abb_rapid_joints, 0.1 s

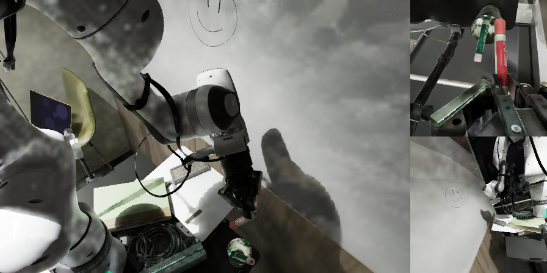R joints -24 -7 10 -154 -53 130 117, 330 -211 191, -20 -58 -79, 98 -8 -19, 16. Camera 31 -362 757, 50 51 -70, 71 -70 0
MoveAbsJ [-24.4,-6.8,9.8,-154.5,-52.8,129.8,117.5], vmax, fine, tool0;
g_MoveTo 16.3;

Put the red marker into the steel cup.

MoveAbsJ [-24.0,-4.3,10.9,-152.5,-54.1,128.3,119.3], vmax, fine, tool0;
g_MoveTo 0.0;
